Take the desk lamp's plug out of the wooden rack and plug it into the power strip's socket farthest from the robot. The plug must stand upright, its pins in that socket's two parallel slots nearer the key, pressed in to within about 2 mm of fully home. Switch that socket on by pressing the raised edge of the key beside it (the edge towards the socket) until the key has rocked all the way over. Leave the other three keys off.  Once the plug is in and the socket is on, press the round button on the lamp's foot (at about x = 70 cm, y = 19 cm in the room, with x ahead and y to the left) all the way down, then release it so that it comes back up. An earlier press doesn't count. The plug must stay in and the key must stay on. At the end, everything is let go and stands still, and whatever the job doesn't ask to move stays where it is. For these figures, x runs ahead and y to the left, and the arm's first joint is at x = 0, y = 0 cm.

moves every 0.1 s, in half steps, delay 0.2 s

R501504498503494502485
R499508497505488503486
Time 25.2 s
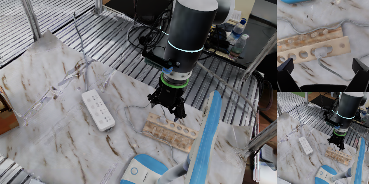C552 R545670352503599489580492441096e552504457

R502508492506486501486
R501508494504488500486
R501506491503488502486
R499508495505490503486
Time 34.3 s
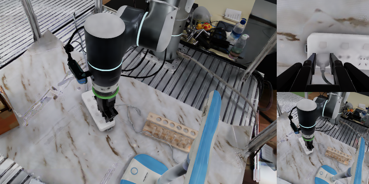C552 R488688357500600500557500418025e536515435

R501506503
R501504503
R500504500
hold
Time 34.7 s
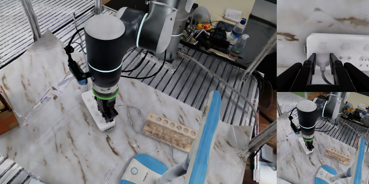C552 R488689357500600500557500418025e536516434

hold
hold
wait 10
R502502501502500501517
R500500500502500501517
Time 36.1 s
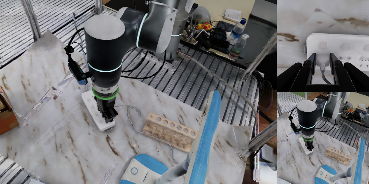C552 R488689357500600500557500418025e536516434

R493496496497502505516
R485494491493504512510
R485494493492502514500
R488496500494500510495
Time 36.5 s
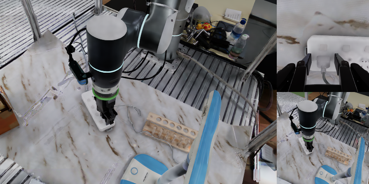C552 R487689355497600498555500417042e537516434

R487496502494502510495
R487494499494504510495
R490496501496502510500
R490498501498502508500
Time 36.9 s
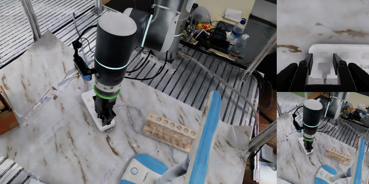C552 R484688353489599492554500416036e540515433

R492496502
R493498500497500505486
R491498495496500507486
R495502501497500505486
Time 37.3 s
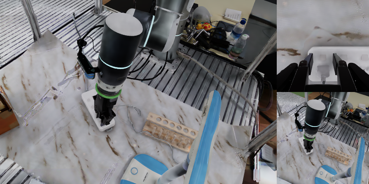C552 R482688353484598490553500415036e542515432

R495502504
R496502507501502503478
R499500502502500501478
R502500501500498500478
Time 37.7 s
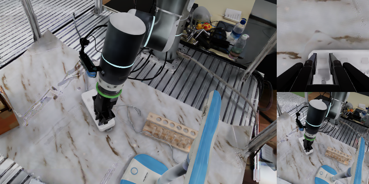C552 R481688352481597488552500415022e544515431

R498498499498500499495
hold
hold
hold
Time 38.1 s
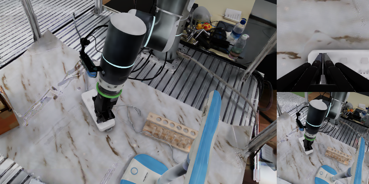C552 R481688353481597488552500415000e544515431

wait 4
R501500498
R501504498
R502506501
R502508504
R503510507
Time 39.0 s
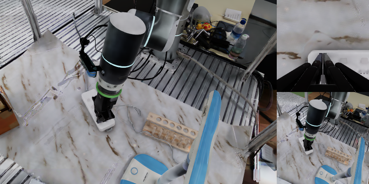C552 R481688352481597488552500415000e544515431

R505512508
R506512509
R505512510
R505510508
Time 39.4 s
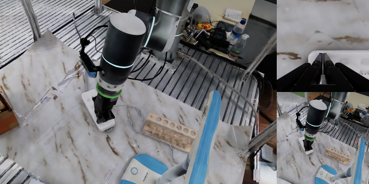C552 R481688352481597488552499415000e544516430

R504508509
R505508510
R505510510
R507510511
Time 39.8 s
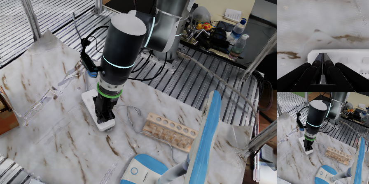C552 R482689353481597487552499415000e544516430

R509510512
R507510511
R507508511
R505508510
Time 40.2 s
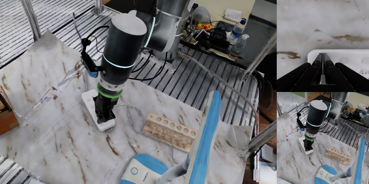C552 R482689353481597487552499415000e544516430

R505508510
R505506508
R505506508
R504506509
R504506509
R505506508
R505506508
R503506507
R503506507
R503506507
R503506507
R497500501
R490492494
R486490489
